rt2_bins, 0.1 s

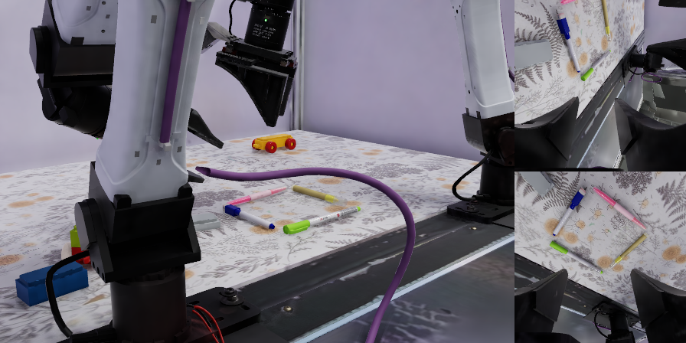R 223 -25 154, 22 12 -97, 65 -76 5, 81. L 181 132 113, 20 -88 -43, -19 -47 87, 43. Camera -381 498 258, 75 -62 -24, -63 -77 0

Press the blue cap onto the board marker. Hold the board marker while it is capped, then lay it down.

0 128 128 129 129 129 130 0 128 128 128 128 128 128 122
